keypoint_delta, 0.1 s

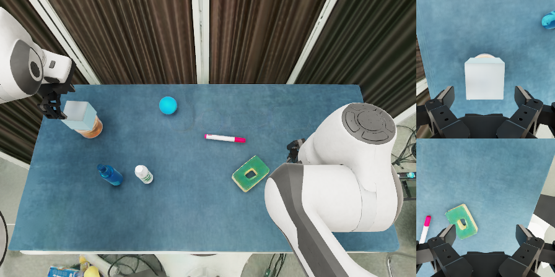R 209 657 163, 0 100 1, 24 1 -97, 85. L -429 697 402, 0 100 -1, -8 -1 -100, 85. Camera 877, -1 93 38, 100 2 0

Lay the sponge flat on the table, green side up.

R443584560470503482533499509 L500500500500500500500500500
